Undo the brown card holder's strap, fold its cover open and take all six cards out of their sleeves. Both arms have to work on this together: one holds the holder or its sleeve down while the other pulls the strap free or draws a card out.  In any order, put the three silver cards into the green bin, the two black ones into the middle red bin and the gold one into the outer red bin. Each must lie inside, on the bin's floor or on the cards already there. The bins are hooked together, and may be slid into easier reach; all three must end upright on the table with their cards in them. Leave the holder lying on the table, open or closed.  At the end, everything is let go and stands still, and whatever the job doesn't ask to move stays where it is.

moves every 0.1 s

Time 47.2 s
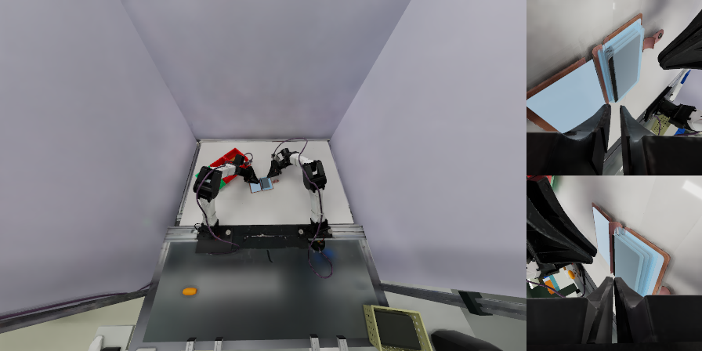C560 R509730382419557487556582511000 L494732372576565506565424508012

R498521484496492499500 L503506500500494499500
R498521486496494500500 L507513500500488500500
R498518491499496500500 L506520499500488500500
R499518493499496501500 L503520499500491501500
R499513494500497501500 L501515505502494500500
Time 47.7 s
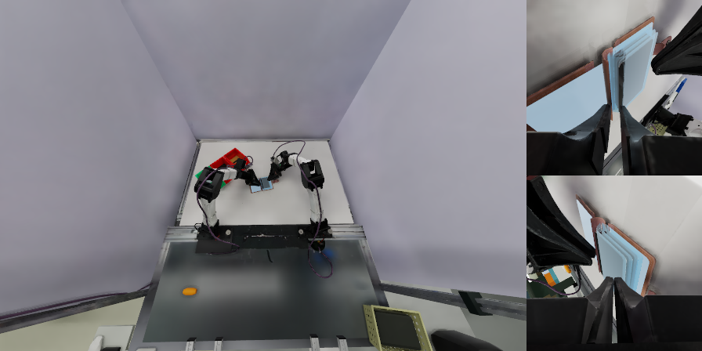C560 R510735379420557481556582511000 L497737371576565511563424514012

R499511494 L499517506503496500500
R498508495 L497519501
R498507495 L495519498498498502500
R498507495 L494509497498498502500
R498507495 L494502496498498502500
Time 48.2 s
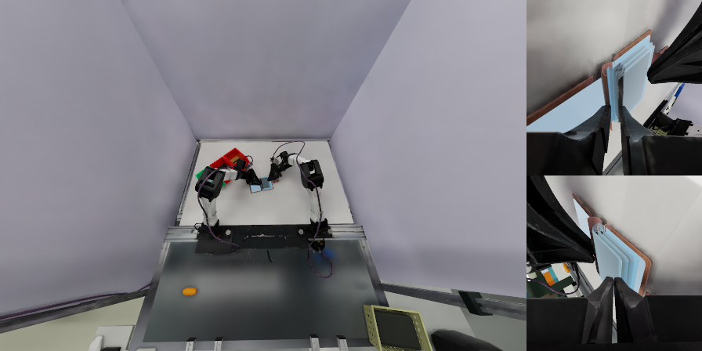C560 R510736379420557481556582511000 L498738372576563514562422513012

R498507495 L494499496498499502500
R499506495 L494496496498499503500
R499506496 L495493496499499502500
R500506497 L495491497
R500506497 L498491499
